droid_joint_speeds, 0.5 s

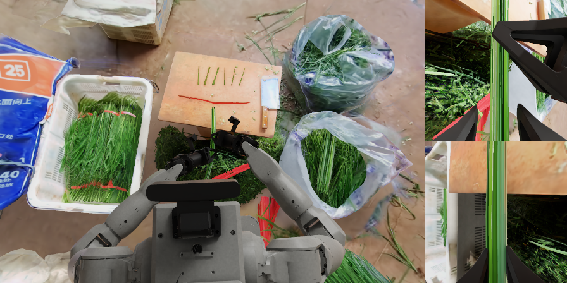R joints -4 -33 33 104 -99 -30 -30, 515 -60 73, 48 60 -64, -8 -70 -71, 16. L joints 2 31 -42 -109 90 25 -29, 440 -44 68, 44 -66 -61, -7 -70 71, 38. Camera 40 -33 1367, 33 -1 -94, -5 -100 0

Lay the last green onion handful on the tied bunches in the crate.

[0.00, 0.00, 0.00, 0.00, 0.00, 0.00, 0.00, 0.88, 0.00, 0.00, 0.00, 0.00, 0.00, 0.00, 0.00, 0.75]
